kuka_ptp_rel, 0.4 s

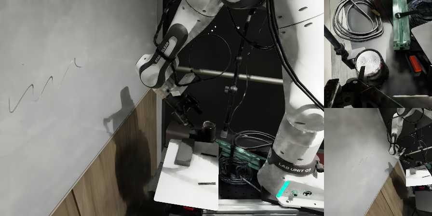R joints -20 27 -2 -120 -13 101 3, 312 -193 112, -74 5 -67, 22 96 -18, 88. Camera 228 593 683, 25 -80 -55, -96 -29 0

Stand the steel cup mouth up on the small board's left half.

PTP_REL {A1 0.21, A2 6.83, A3 -0.09, A4 7.41, A5 -4.29, A6 -6.82, A7 -10.61}
GRIP(87.9)
